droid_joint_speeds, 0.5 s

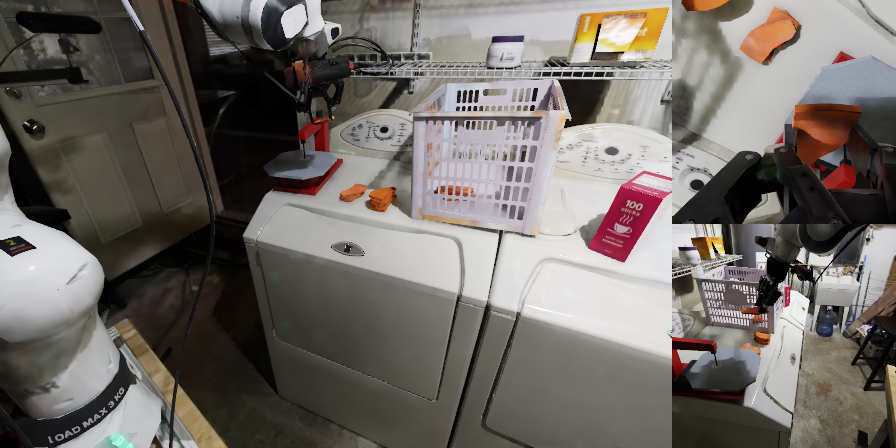R joints 16 4 -4 -112 10 139 -43, 653 150 244, 35 19 -92, -73 66 -15, 44. Camera 44 -455 449, 62 58 -52, 67 -75 -4

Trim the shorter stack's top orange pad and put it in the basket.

[-0.22, 0.39, -0.11, 0.89, -0.11, -0.49, -0.69, 0.94]
